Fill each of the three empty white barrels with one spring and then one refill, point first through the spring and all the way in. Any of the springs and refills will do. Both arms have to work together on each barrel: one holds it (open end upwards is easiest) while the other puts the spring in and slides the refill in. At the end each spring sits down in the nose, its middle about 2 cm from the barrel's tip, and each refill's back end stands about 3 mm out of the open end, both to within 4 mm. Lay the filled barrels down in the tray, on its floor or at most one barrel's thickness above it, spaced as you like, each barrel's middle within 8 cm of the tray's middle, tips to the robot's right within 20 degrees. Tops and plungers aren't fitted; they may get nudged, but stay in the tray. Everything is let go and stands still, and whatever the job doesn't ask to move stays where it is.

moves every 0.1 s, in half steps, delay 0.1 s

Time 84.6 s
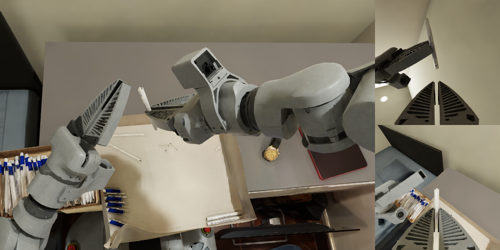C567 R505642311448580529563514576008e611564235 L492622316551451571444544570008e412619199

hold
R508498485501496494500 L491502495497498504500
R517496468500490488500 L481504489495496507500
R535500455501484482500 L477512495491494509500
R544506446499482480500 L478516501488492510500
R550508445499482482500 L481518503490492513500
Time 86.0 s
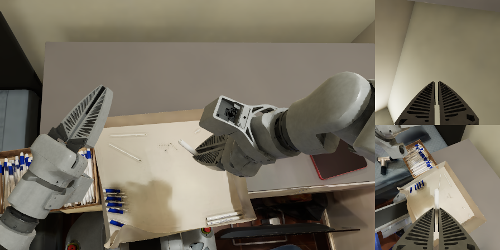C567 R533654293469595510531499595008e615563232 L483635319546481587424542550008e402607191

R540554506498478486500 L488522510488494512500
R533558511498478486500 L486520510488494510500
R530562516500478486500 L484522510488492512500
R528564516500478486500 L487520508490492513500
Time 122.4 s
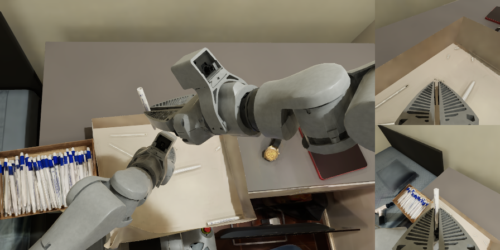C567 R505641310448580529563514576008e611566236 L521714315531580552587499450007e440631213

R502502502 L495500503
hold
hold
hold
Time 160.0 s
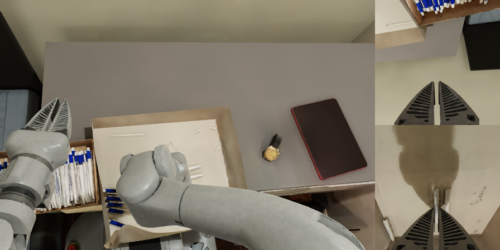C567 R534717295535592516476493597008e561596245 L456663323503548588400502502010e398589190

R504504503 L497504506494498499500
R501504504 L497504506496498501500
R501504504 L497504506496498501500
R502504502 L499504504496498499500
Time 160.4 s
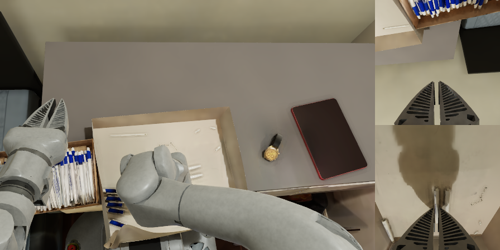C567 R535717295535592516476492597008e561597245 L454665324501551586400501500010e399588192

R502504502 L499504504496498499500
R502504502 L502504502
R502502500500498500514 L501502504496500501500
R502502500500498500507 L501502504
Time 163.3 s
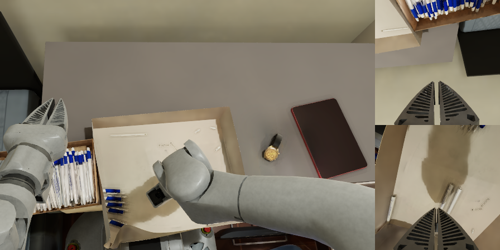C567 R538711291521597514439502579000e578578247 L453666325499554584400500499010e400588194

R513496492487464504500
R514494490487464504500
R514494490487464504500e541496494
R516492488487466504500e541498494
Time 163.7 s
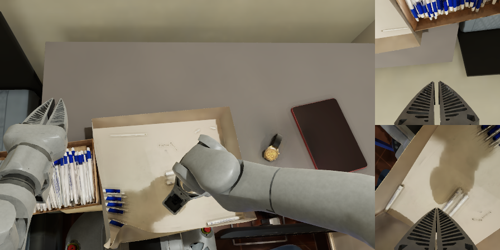C567 R541710290515598510420506560000e586574246 L453666325499554584400500499010e400588194

R516492486487466504500
R520490487487464504500
R522488485487464504500
R525488483489464504500
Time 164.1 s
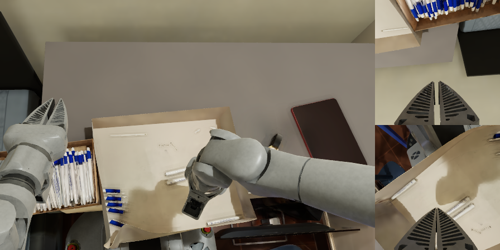C567 R544709286510599503408508537000e592573244 L453666325499554584400500499010e400588194

R523488483491464505500
R525490479491464505500
R527490478491464507500
R530494472493466507500e540504488
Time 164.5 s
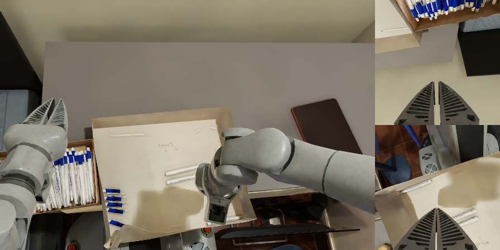C567 R548707282505600499401506511000e598572243 L453666325499554584400500499010e400588194

R528498472493470505500e538506487
R514500476495480505500
R509504483497484506500
R510508485497486504500
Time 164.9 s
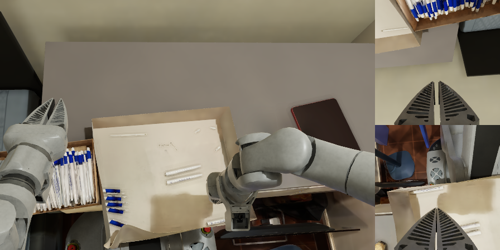C567 R553707278502600497400502495000e603572241 L453666325499554584400500499010e400588194

R512510486498488502500
R510512487498490502500
R508510489498492502500
R507510493
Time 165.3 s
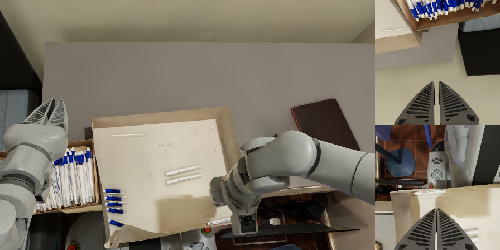C567 R554708276501600495401500488000e605573240 L453666325499554584400500499010e400588194

R507512495
R507514495500498500500
R505516497500496500500
R502514498
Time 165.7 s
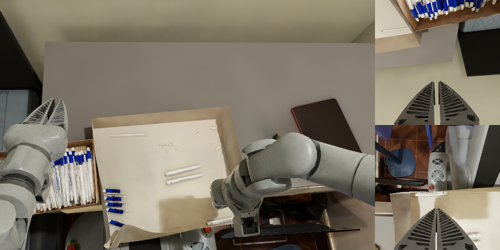C567 R555710275501600495401500486000e605574240 L453666325499554584400500499010e400588194

R502508498
R502504498
R502504500
hold
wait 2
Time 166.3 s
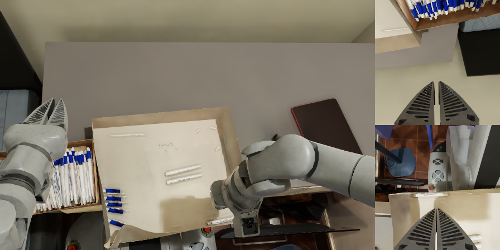C567 R555711275501600495401500485000e605574240 L453666325499554584400500499010e400588194

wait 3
R500504488
R501508476
R506510473
R507510477
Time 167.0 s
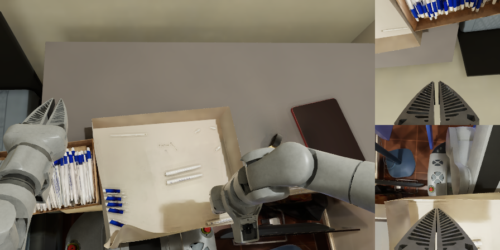C567 R555713271501600495401500485000e606574240 L453666325499554584400500499010e400588194

R509510481
R508510487
R507510493
R505510495
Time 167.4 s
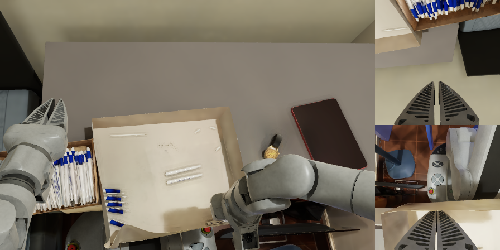C567 R556715268501600495401500485000e608575239 L453666325499554584400500499010e400588194

R503510494
R503508496
R503506496
R502504498
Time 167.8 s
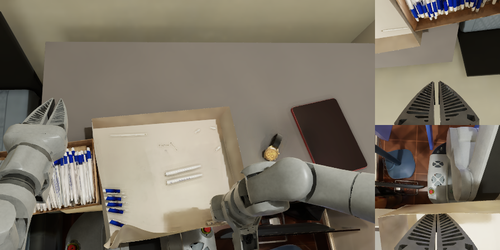C567 R556716268501600495401500485000e608575239 L453666325499554584400500499010e400588194

R502504498
R502504498
R502504500
hold
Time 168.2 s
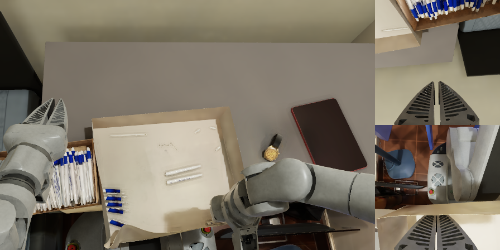C567 R556717267501600495401500485000e608576239 L453666325499554584400500499010e400588194

R498502500
R496500499
R488500498
R482500497
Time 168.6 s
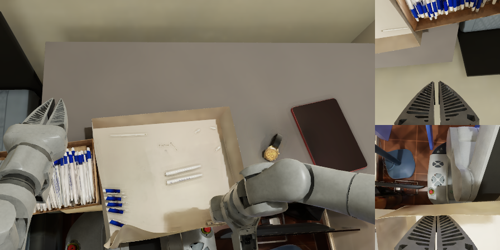C567 R555717267501600495401500485000e607576240 L453666325499554584400500499010e400588194

R477500495
R477500495
R475498494
R475500492e493512505
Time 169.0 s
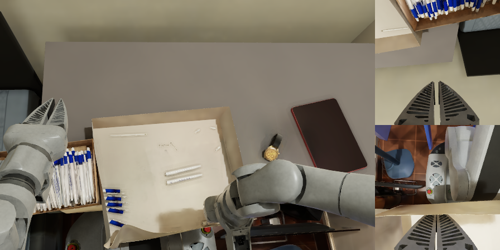C567 R551717267501600495401500485000e605577241 L453666325499554584400500499010e400588194

R477500493e493512503
R483500491
R489500494
R492496497
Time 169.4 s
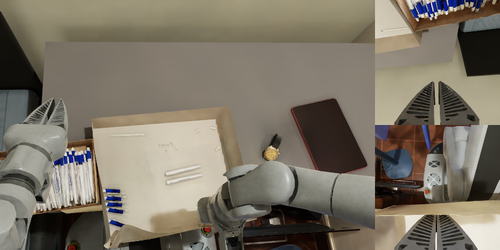C567 R548717266501600496401500485000e604578241 L453666325499554584400500499010e400588194

R496490497
R496482497
R496476499
R498482500
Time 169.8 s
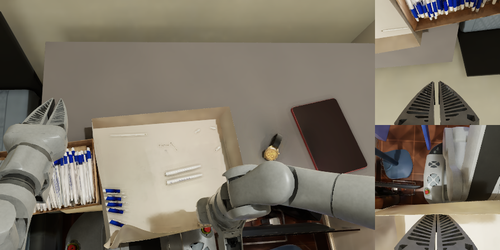C567 R548715266501600495401501485000e604577241 L453666325499554584400500499010e400588194

R498490500
R498494498
R498494498
R498494498
R498496498
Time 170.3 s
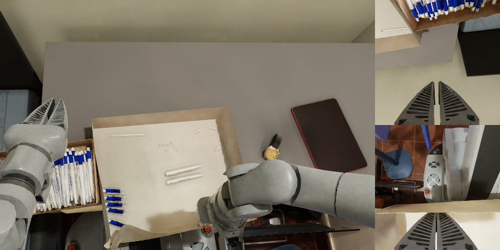C567 R548714266501600495401500485000e604576241 L453666325499554584400500499010e400588194

hold
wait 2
R504498513498498500500
R508498525
R510502532496498501540
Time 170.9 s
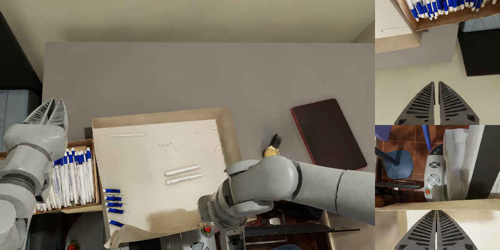C567 R549713268501600495401500485000e604576241 L453666325499554584400500499010e400588194

R508504527496498499540
R507504521498498500540
R504504515498498500540
R506504513498498500540
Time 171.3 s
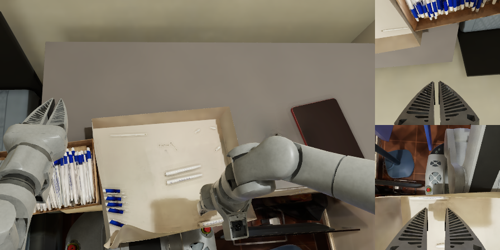C567 R550713273501600492401500484058e602578242 L453666325499554584400500499010e400588194

R504504513500498500540
R504502511500498500540
R503502507500500500532
R503504508500500500517
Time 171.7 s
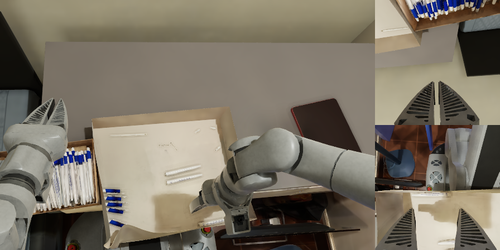C567 R551713275501600492401500483113e601579243 L453666325499554584400500499010e400588194

R503504510500498500506
R503504510
R503504507
R502504502
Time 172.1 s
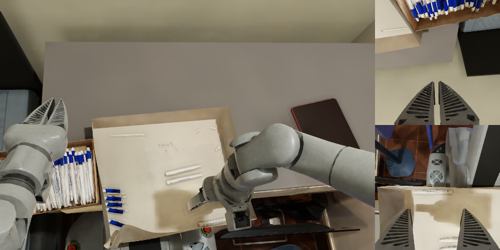C567 R551713277501600492401500483118e600580243 L453666325499554584400500499010e400588194

hold
hold
hold
hold
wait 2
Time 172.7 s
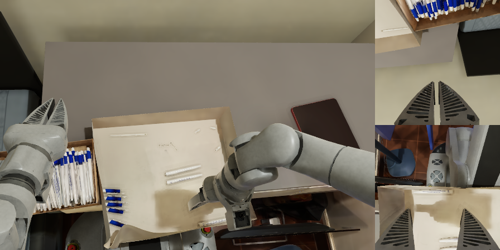C567 R551713277501600492402500483118e601579242 L453666325499554584400500499010e400588194

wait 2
R511502483
R523504465
R523508465
R512508473
R509510481
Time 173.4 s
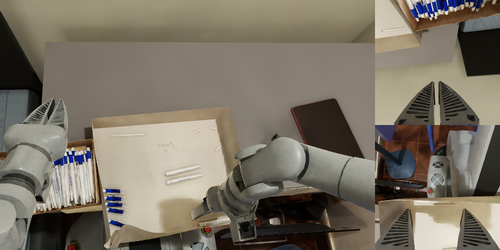C567 R554715270501600491402499482118e605579241 L453666325499554584400500499010e400588194

R510512487
R507512493
R507514495
R507514495
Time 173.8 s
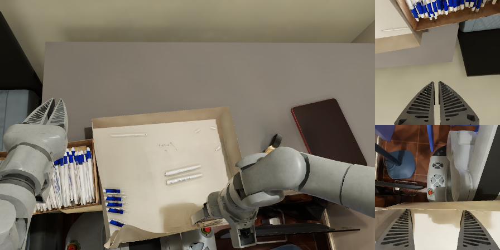C567 R554717268501600492402500482118e606579241 L453666325499554584400500499010e400588194

R507512495
R505510497
R505510497
R504508499498502500495
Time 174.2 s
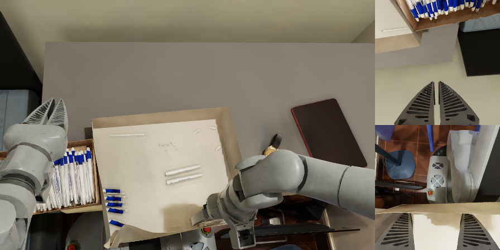C567 R554718268501600492402500482118e606580241 L453666325499554584400500499010e400588194

R504504499498502500495
R505502497498502500495
R503502496500502500495
R503502496500500500495
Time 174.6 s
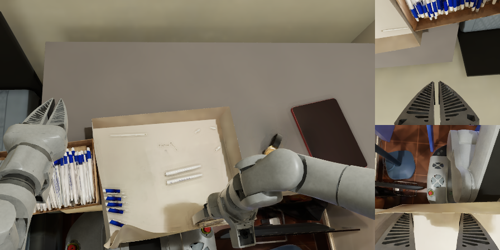C567 R555719268501600492402500483111e606580241 L453666325499554584400500499010e400588194

R502500498500500498495
R502500500500500498495
R502500500500500500495
R502500502500500500495
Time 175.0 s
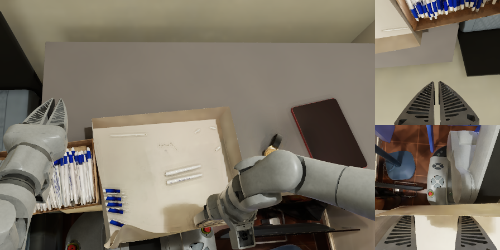C567 R555719267501600491402500483104e605580241 L453666325499554584400500499010e400588194

R502500502500500500495
R502500500500500500495
R500500498500500500495
R500500498500500500495
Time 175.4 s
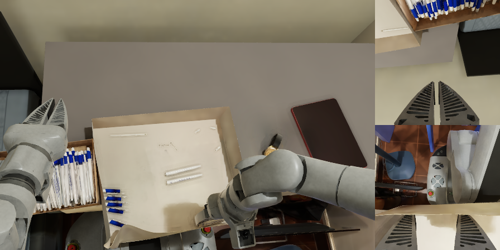C567 R555719267501600491401500483101e606580241 L453666325499554584400500499010e400588194

R500500500500500500508
R499492506
R498486512
R495486521
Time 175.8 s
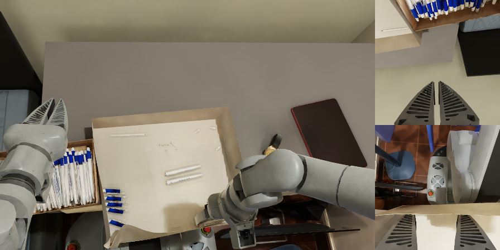C567 R555718268501600491401500483101e605580241 L453666325499554584400500499010e400588194

R492490527
R487496531
R486500524
R486502516e489520504
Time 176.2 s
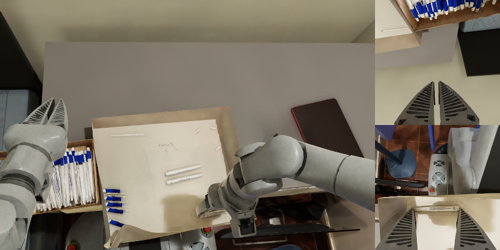C567 R555717275502600492401501483101e603581242 L453666325499554584400500499010e400588194

R486502512e491520505
R494506511
R496506512
R493504509
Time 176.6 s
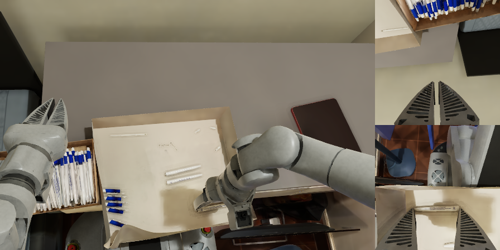C567 R554717278502600492401500483101e601584243 L453666325499554584400500499010e400588194

R491502505
R491504505
R491506505
R491508505
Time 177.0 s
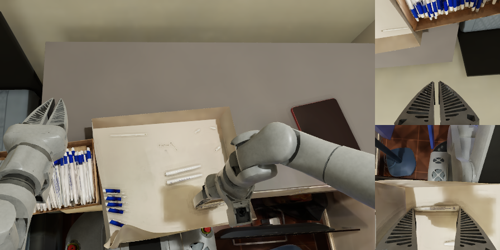C567 R554718279502600492401500483101e600585243 L453666325499554584400500499010e400588194

R492504503
R492502499
R492500497
R492500497
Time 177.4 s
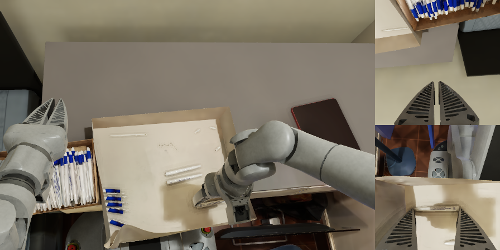C567 R554719280502600491401500483101e599586244 L453666325499554584400500499010e400588194

R492500499
R492500499
R496500497
hold
hold
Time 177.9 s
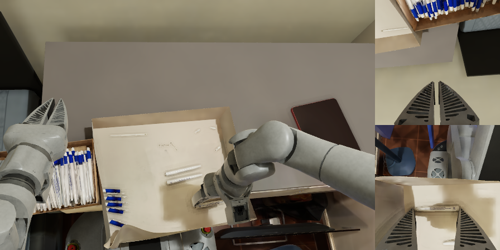C567 R553719280501600491401500483101e599586244 L453666325499554584400500499010e400588194

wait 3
R500500500500500500517
R500500500500500500517
R500500500500500500511
hold
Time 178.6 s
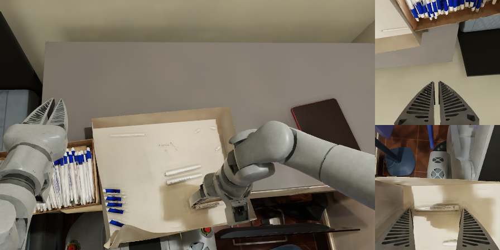C567 R553719280501600491401500483116e599586244 L453666325499554584400500499010e400588194

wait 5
R500494500
R500486500
R500474502
R500466502
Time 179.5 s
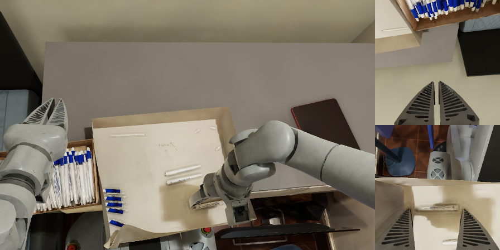C567 R553717279501600491402500483116e599584243 L453666325499554584400500499010e400588194

R502470502500500500460
R502474502500500500460
R501470504498508498460
R501464506497516495460
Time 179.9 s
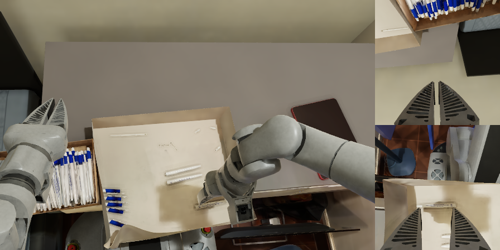C567 R552711279501600490401499485065e599582243 L453666325499554584400500499010e400588194

R502460516493526493460
R501460518487532492474
R499468518487534490491
R501480510488534488500
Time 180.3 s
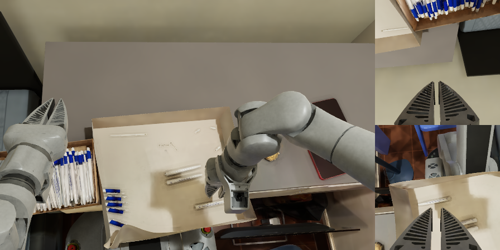C567 R551703282502598482400503506016e596581244 L453666325499554584400500499010e400588194

R499490504492534489500e481518505
R500496502494536487500
R493500495498538486500
R493506491502536484500
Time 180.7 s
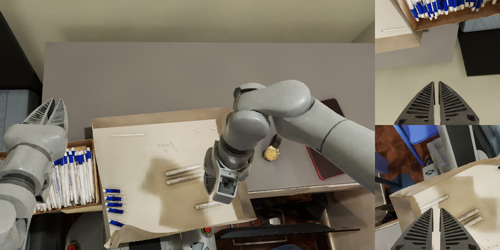C567 R549701282505597477405512530016e593582245 L453666325499554584400500499010e400588194

R498508486506534485500
R500510486510534485500
R500510486514534484500e490444497
R502510486516534484500e484446496
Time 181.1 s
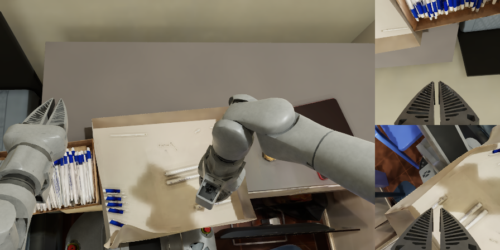C567 R548704278510598481417519553016e592576245 L453666325499554584400500499010e400588194

R503508490520532485500
R509508491520532485500
R513508492520532485500
R515508494520532485500
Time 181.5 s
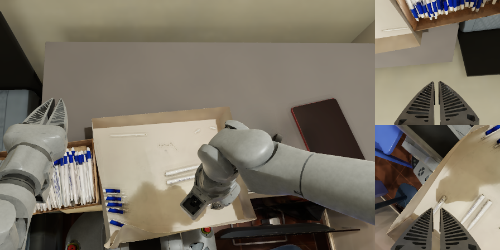C567 R549707276516598491433517573016e588569244 L453666325499554584400500499010e400588194

R515506496520530487500
R512504498520530487500
R516504500520532485500
R518506503518530484500e477526509
